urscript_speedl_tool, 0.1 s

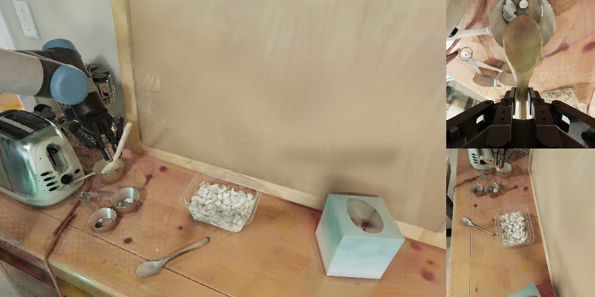R -267 430 576, 47 75 -47, 71 0 70, 16. Camera 547, 3 57 82, 100 -4 0

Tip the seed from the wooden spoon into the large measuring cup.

speedl(in_tool([0.021, -0.001, 0.008, 0.00, 0.08, 0.00]), a=5)
rq_move(254)
